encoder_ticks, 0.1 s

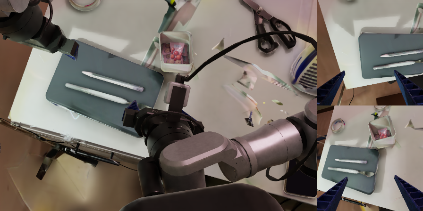R joints -52 -29 72 -131 -9 106 24, 323 -26 142, 64 4 -77, -27 -92 -28, 102. L joints -77 36 -53 -40 81 85 100, 492 187 133, -3 -17 -98, -48 -86 16, 103. Camera 163 -2 1009, 18 -3 -98, -16 -99 0
1460,1717,2868,556,1940,3249,2326,102,1174,2460,1447,1591,2970,3015,3190,103

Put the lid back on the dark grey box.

done
